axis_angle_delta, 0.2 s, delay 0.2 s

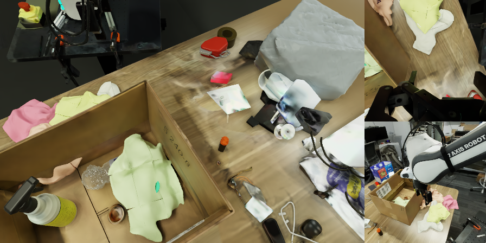R 411 199 353, 0 1 -100, -100 5 0, 84. Camera 876 348 739, -45 3 -89, 7 100 0

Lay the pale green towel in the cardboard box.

position: -0.2 0.0 0.0; rotation: 0.44 -0.38 0.81 0.1
